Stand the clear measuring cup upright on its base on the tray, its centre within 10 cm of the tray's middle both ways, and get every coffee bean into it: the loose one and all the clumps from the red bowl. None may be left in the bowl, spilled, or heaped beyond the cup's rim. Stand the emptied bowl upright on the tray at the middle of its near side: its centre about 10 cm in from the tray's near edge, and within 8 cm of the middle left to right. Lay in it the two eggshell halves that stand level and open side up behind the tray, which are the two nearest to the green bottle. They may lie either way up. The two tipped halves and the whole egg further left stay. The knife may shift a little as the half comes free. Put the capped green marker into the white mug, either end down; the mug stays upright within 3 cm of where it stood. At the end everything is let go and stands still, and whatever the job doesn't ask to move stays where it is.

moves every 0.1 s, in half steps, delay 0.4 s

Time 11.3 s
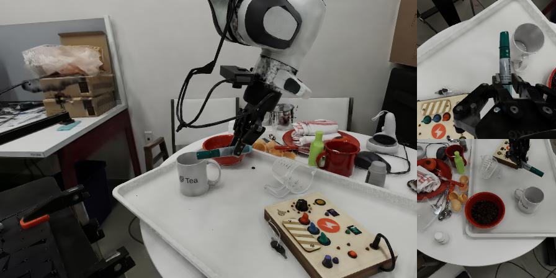C523 R511559381454589496482495598023e462422335

R481472535541456488490
R479472534541456488490
R478470533541456488490
R476470533541458489490
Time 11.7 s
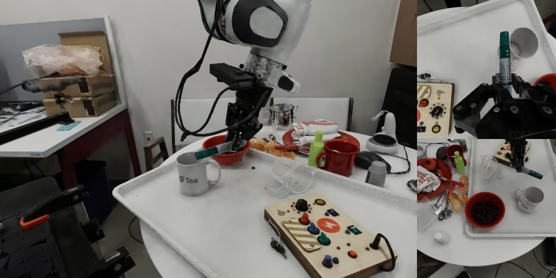C523 R509558388459591500460482590023e460420334

R473468532541458489490
R475468532543458488490
R474466530542458487490
R473466526542458487490
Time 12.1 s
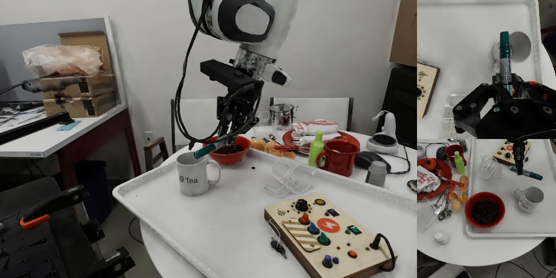C523 R506555392463593506440471575023e459416332

R473466522540458486490
R472466520540458486490
R473466517540458486490
R472466515540460486490
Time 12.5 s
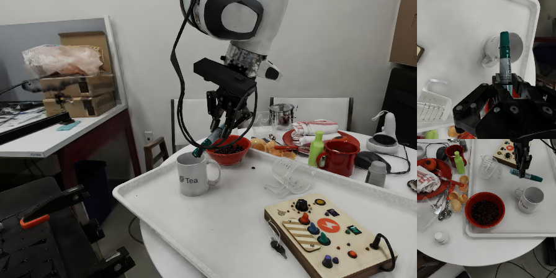C523 R502552397465592515425462554023e457413328

R474466510540460486490
R475466507542460485490
R474468506542458485490
R475468503541458483490
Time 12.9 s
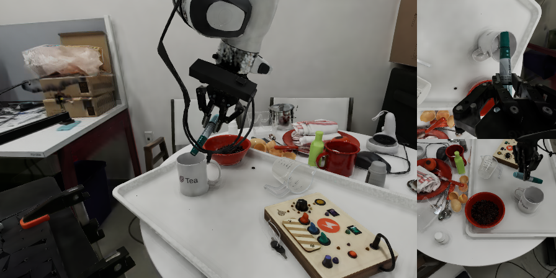C523 R497549400464591523414459529023e456410325

R476470500539460484490
R476470500538460482490
R477470498538460482490
R478470495540460481490
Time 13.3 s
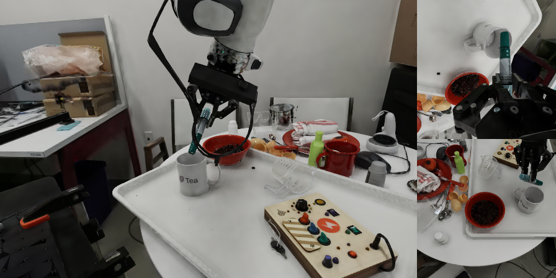C523 R492546401462587531409459503023e456408321

R477472493539460484490
R477472489539460484490
R476472487539458484490
R474472488540458486490
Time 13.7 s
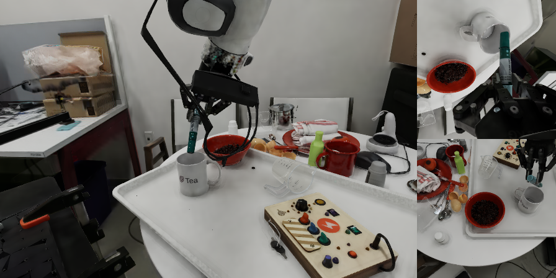C523 R487544401459584537409466477023e455406317

R477472489540458486490
R479472488540458486490
R484478490538462487490
R489484490536464487490
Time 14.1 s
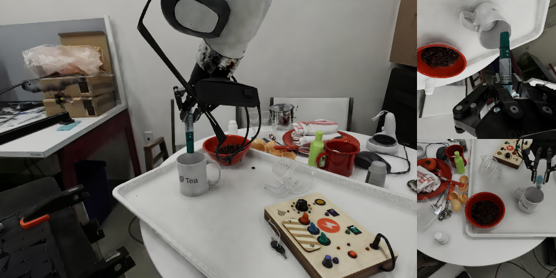C523 R483542400456579542415477453023e455405314

R496516495528474489490
R502546504523484492490
R504548509518492496490
R509564514514496496490
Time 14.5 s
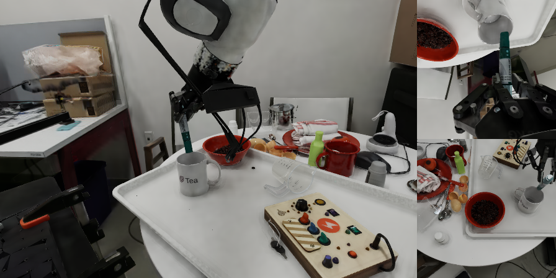C523 R480541397451575544426490433023e457405312

R517568516512500497490
R525566519509502496490
R526560519509502496490
R526552519508502494490
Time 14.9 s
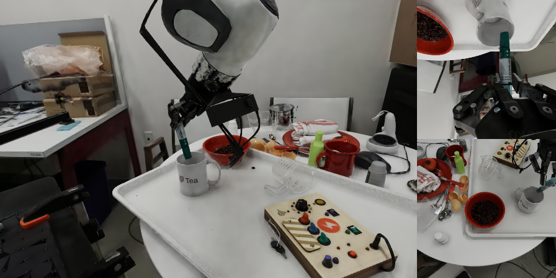C523 R477547395448573544432495427023e460408312

R526544519508502494490
R524536518508502494490
R524530518506502493490
R523528516506502493490
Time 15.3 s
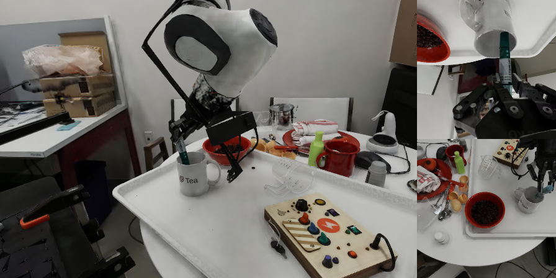C523 R477556395447572545432495427023e466414313

R523526516506500493490
R523526516506500493490
R522524514506500493490
R524518513506500493490
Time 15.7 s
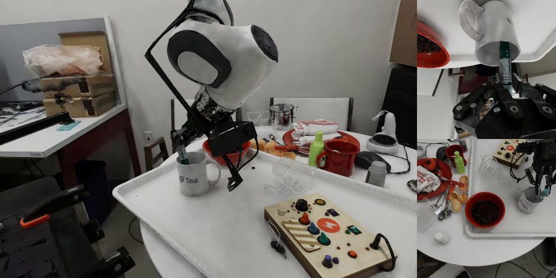C523 R477560396447572546431496428023e470417313

R523514511506500493490
R523510511506500493490
R521508512506500493490
R521506512505500491490
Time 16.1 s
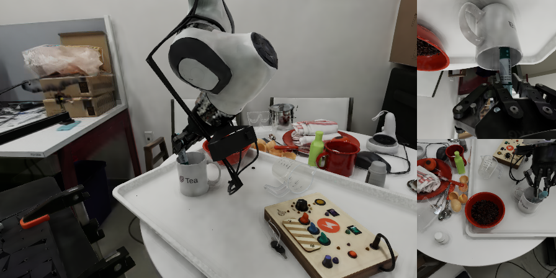C523 R477563396447572546431496427023e471419314

R521506512505500491490
R516506510504502494490
R511504508
R505502506
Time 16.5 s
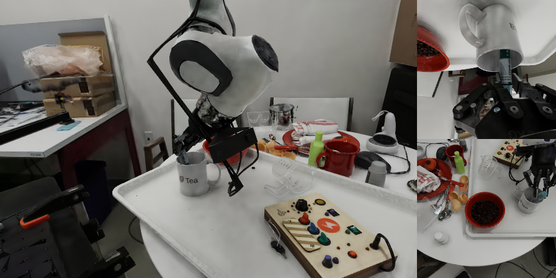C523 R478563396448572546431496427023e472420314

R502500504
hold
hold
hold
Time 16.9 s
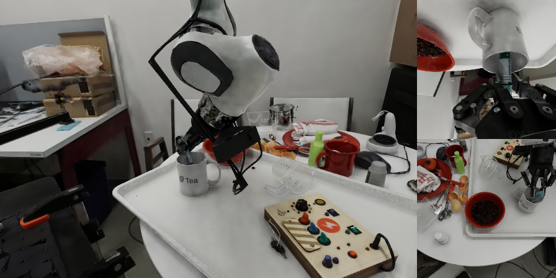C523 R480564397450572547431499427023e472420314

hold
R499498498500500500524
R499498498500500500524
R499498498500500500524
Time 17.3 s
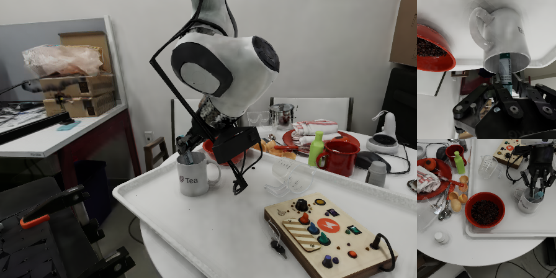C523 R480564398450572548431500428023e472421314

R499498498500500500516
R499498498500498500508
hold
hold
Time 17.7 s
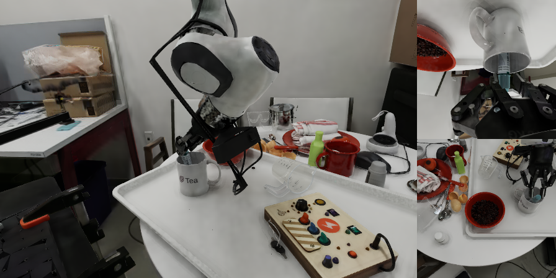C523 R480564398450572548431500428039e472421314

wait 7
R513480485
R524460471
R539428455
R551402443
R546398447498502501500
R535406457496504500500
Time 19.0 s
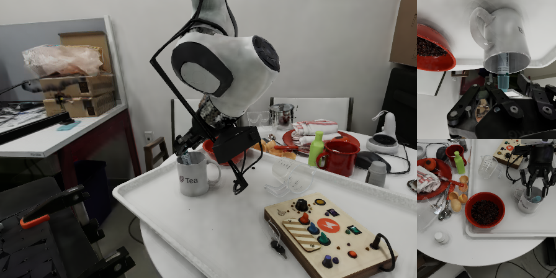C523 R481563397450572548431500427047e471419313

R543442473488510499500
R555474485486514498500
R567498493483516497500
R581516499483518497537
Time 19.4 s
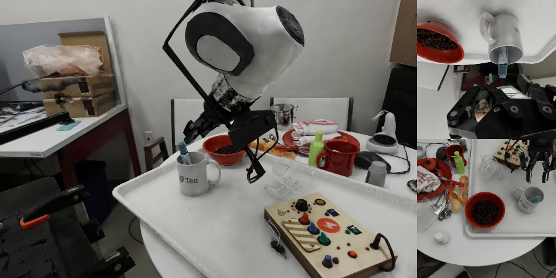C523 R490550392451572549432503427047e466413310

R592526503482520495537
R599536509482522495534
R576538511488518497525
R578542510488518497517
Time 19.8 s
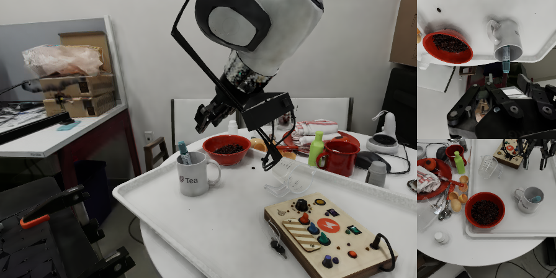C523 R499545390456576548428501431049e464410309

R584546509487520495508
R596546508484522494500
R602546510483522492500
R604548510483524492500
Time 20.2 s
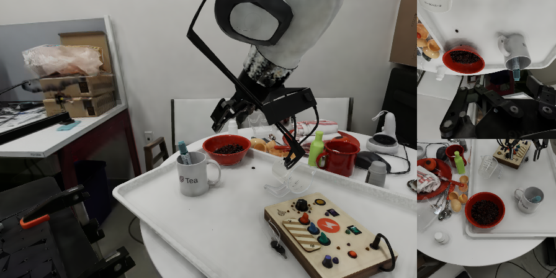C523 R510547390462580546423500436083e466413311

R604548510483524492500
R603550511483524492500
R597550509484522494500
R588548509486522493500
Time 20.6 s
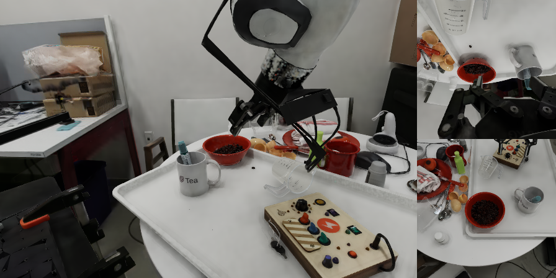C523 R523550390469584544418499443083e469417313

R577544508488520494500
R557538508491516495500
R547536506492514497500
R543532506492512497500
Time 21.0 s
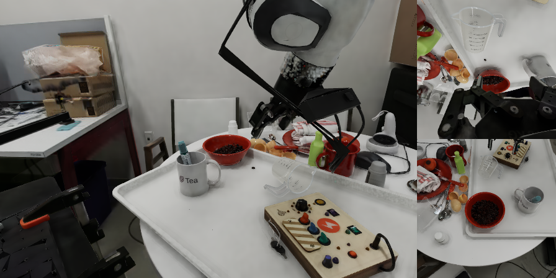C523 R536554390476588540413499450083e472422317

R539532504493512499500
R537530503493512499500
R532530503493512499500
R530530503495510498500
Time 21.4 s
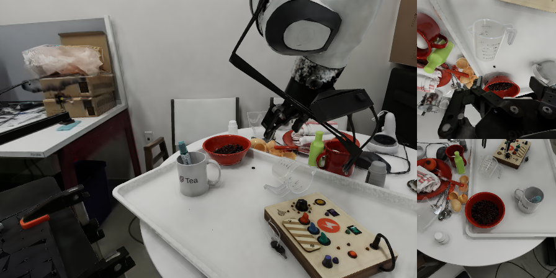C523 R543556391480590538411500454083e474426319

R530530503495510498500
R528530502495510498500
R522528501496510500500
R516526501496508500500
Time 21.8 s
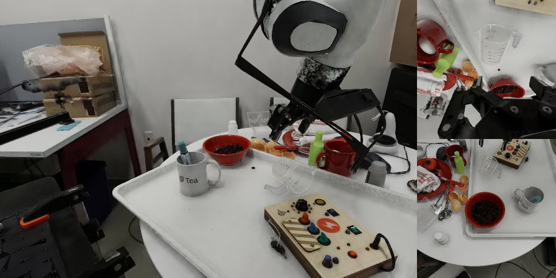C523 R547557391482591537410500456083e475428320

R512526501496508500500
R510524502496508502500
R509524500496508502500
R509522500498506501500
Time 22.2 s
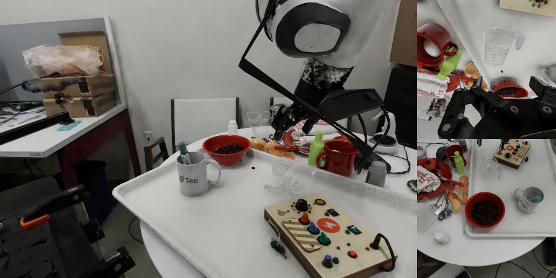C523 R549558391483591537410500457083e476429321

R507516501
R505508502
hold
R501496502
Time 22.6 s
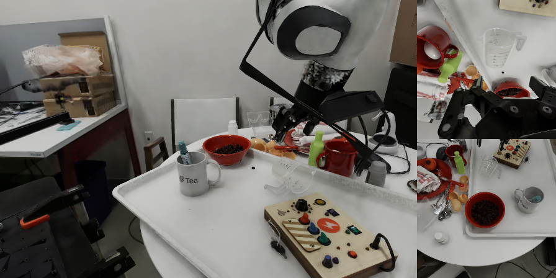C523 R549560391483592536409499459083e476430321

R498494501
R496496500
R496496500
R496496500
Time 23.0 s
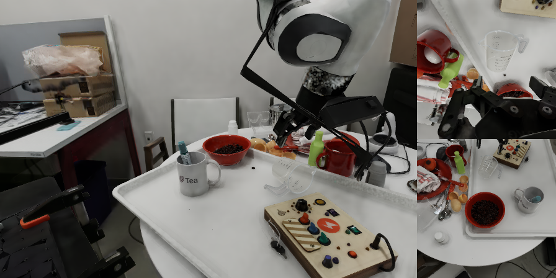C523 R550561391484592536408499460083e477432321

R496496500
R496496500
R496496500
R495498498
R496498497
R496498497
R496498497
R502518499500504500500
R506538504500506500500
R510568506500506500500
R513594509500506500500
R515594513
R518598516
R521598517
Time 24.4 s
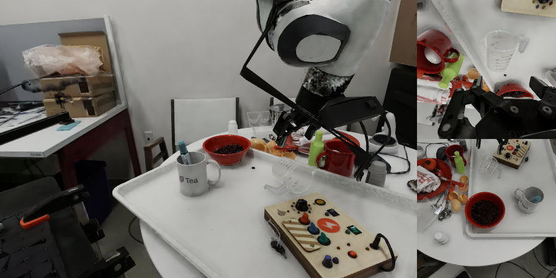C523 R550563391484592536408499461083e478434322

R523584516
R522572514
R519554513
R519542513
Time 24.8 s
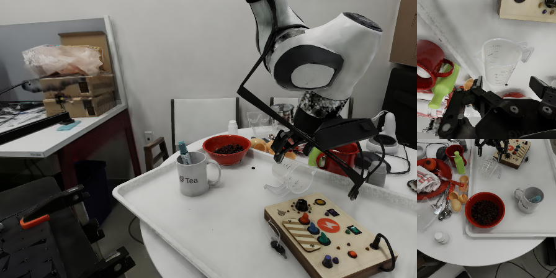C523 R550575391484592535407498463083e481441323

R513530509
R506522504
R504518505
R504516505
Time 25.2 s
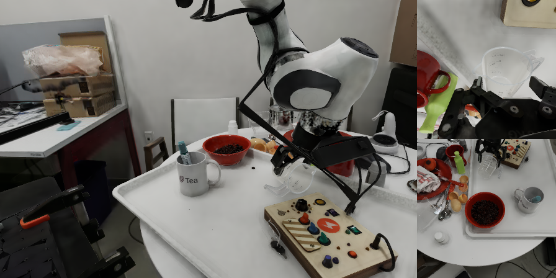C523 R550583391484592536407497465083e483447324

R504516505
R505516502
R505516502503498496460
R505514502501498497460
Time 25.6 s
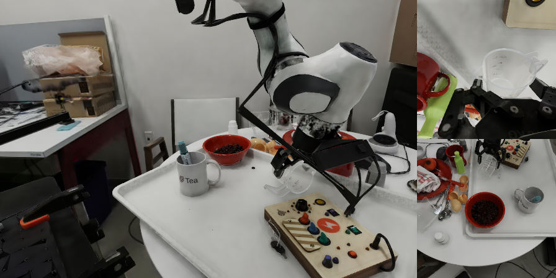C523 R550584392484592536406498465083e483448324

R504510503501500497460
R504506503502500499460
R501484502502500499460
R498462501502500499460
R498422501
